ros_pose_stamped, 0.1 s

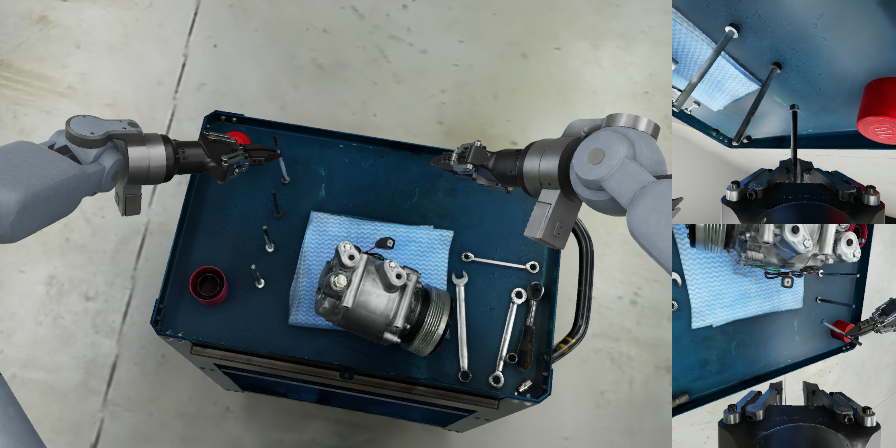R 570 -79 205, 27 58 -77, 0 80 61, 21. L 591 175 94, 40 -78 -47, 73 59 -35, 7. Camera 129 -8 1160, 32 6 -94, 18 -98 0
right_pose: {position: {x: 0.5696, y: -0.0794, z: 0.2046}, orientation: {x: 0.043, y: 0.939, z: 0.317, w: 0.129}}
right_gripper: {position: 0.0211}
left_pose: {position: {x: 0.5909, y: 0.1748, z: 0.0944}, orientation: {x: 0.287, y: 0.809, z: -0.351, w: 0.373}}
left_gripper: {position: 0.0067}

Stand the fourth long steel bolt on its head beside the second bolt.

right_pose: {position: {x: 0.5695, y: -0.0795, z: 0.2044}, orientation: {x: 0.043, y: 0.939, z: 0.317, w: 0.129}}
right_gripper: {position: 0.0218}
left_pose: {position: {x: 0.5870, y: 0.1766, z: 0.0983}, orientation: {x: 0.359, y: 0.778, z: -0.338, w: 0.390}}
left_gripper: {position: 0.0000}
